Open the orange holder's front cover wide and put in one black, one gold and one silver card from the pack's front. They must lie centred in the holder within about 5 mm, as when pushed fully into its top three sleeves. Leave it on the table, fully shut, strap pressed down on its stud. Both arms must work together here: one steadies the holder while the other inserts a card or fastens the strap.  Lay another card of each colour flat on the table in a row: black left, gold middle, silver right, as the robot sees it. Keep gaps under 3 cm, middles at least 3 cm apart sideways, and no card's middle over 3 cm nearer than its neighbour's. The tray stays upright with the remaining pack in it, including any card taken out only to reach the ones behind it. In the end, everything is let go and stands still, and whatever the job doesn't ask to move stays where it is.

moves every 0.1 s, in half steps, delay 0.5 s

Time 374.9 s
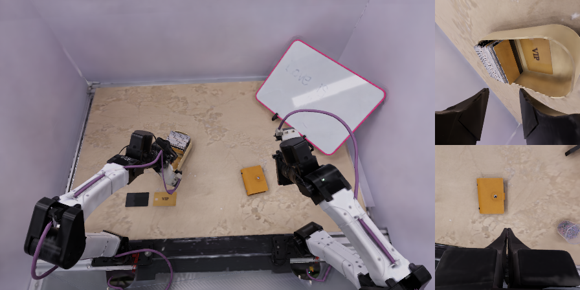C562 R549692328488581558598501520000 L451714359540577549444563447050

L515498520500492502500
L511490520504492501500
L509490521508496501500
L507498521511498502500
L507502519509498503500
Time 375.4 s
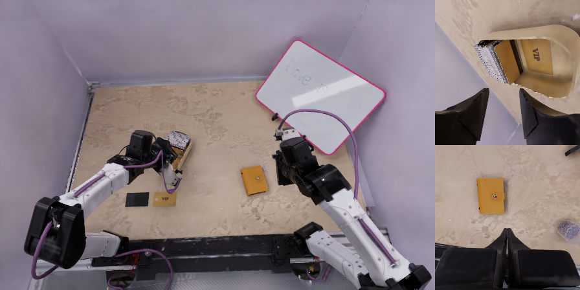C562 R549692328488581558598501520000 L451715359540577549445563445050

L506512511507500503500
L505516505505500503500
L505518503505500503500
L505516505
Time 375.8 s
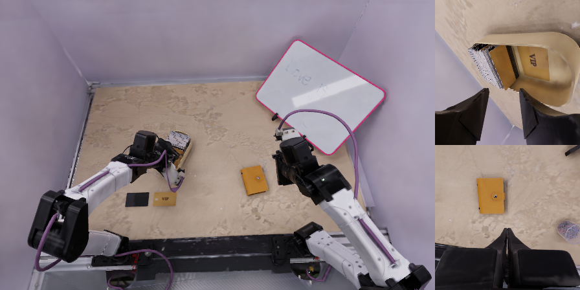C562 R549692328488581558598501520000 L451718360539578548447562442050

L505514505505500503500
L505512505505500503500
L505510505505500503500
L505508505505500503500
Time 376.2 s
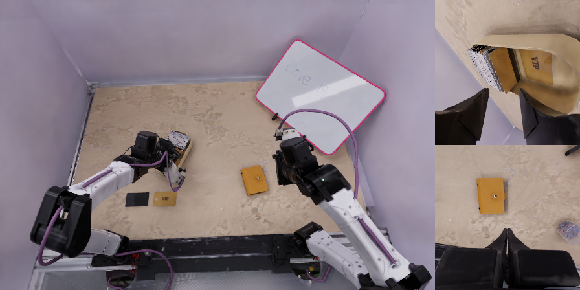C562 R549692328488581558598501520000 L452720361539578550448563443050

L503506504
L503502504
hold
L503498504
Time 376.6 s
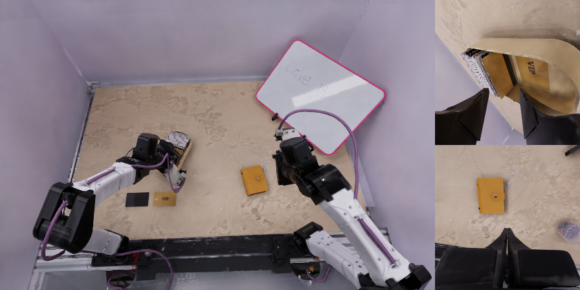C562 R549692328488581558598501520000 L452723361539577550448563443050

hold
hold
hold
hold
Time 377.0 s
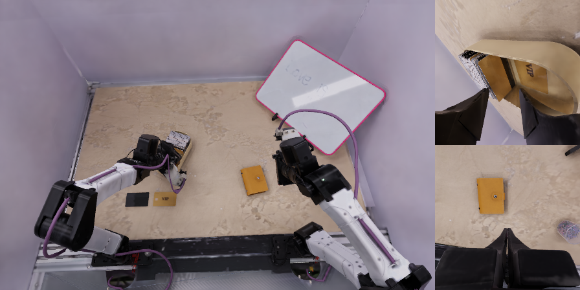C562 R549692328488581558598501520000 L452724361539577550448564443050

hold
hold
hold
L502498502
